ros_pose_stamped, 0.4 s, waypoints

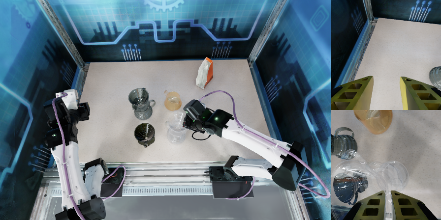R 205 -101 167, 42 30 -86, -17 -90 -40, 5. L 249 372 268, 81 15 -57, 17 -98 0, 35. Camera -157 -12 941, 49 2 -87, -1 -100 -2
right_pose: {position: {x: 0.2055, y: -0.1014, z: 0.1666}, orientation: {x: -0.955, y: 0.128, z: -0.194, w: 0.184}}
right_gripper: {position: 0.0052}
left_pose: {position: {x: 0.2492, y: 0.3721, z: 0.2683}, orientation: {x: -0.883, y: -0.076, z: -0.462, w: 0.042}}
left_gripper: {position: 0.0350}

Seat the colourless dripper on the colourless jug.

right_pose: {position: {x: 0.2037, y: -0.0988, z: 0.1622}, orientation: {x: -0.958, y: 0.117, z: -0.186, w: 0.186}}
right_gripper: {position: 0.0000}
left_pose: {position: {x: 0.2490, y: 0.3718, z: 0.2683}, orientation: {x: -0.882, y: -0.076, z: -0.462, w: 0.042}}
left_gripper: {position: 0.0360}
